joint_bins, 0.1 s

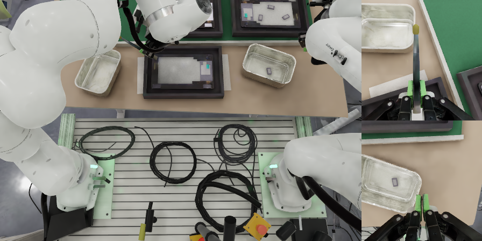R joints 5 -38 -7 -157 -5 129 3, 381 -425 160, 17 0 -99, 0 -100 0, 1. L joints -44 9 -3 -117 29 101 -133, 409 142 104, 10 57 -82, 96 -26 -7, 8. Camera -144 10 973, 31 0 -95, 0 -100 0

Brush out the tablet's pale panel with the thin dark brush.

128 128 128 128 128 128 128 0 133 107 132 109 123 140 166 0
